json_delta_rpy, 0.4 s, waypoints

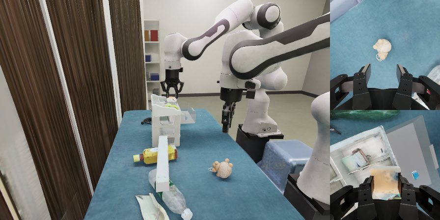R 530 -214 259, -1 0 -100, -95 31 1, 38. L 337 145 236, 0 0 -100, 50 87 0, 45. Camera 582 743 521, -1 -94 -34, -100 1 -1

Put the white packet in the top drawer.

{"right": {"position": {"x": -41.1, "y": -7.2, "z": 0.0}, "rotation": {"roll": -0.5, "pitch": -0.6, "yaw": -33.5}, "grip": 0.00}}
